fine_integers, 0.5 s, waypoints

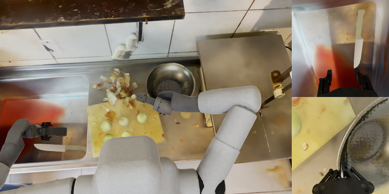R 386 -156 350, 31 -13 -94, 87 -35 34, 3. L 303 462 291, 21 -1 -98, -98 6 -21, 55. Camera 12 -29 1476, 36 -2 -93, -6 -100 0
38639,-15601,34999,23518,15888,2714,325,30254,46154,29126,-20446,21830,-2295,5484

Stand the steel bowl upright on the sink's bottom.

36212,-12475,39473,21218,19392,3162,0,33211,38798,33640,-17170,24495,-3197,5524
